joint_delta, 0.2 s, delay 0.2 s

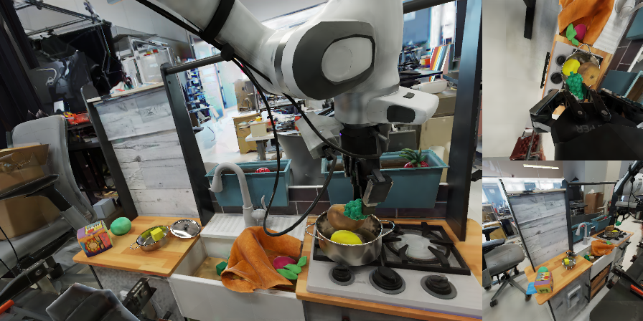R joints -24 58 -15 -75 24 134 23, 624 -423 279, 11 3 -99, 94 32 12, 38. Camera 188 -407 537, 85 42 -31, 38 -90 -20

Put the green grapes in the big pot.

R433561563594483462300462
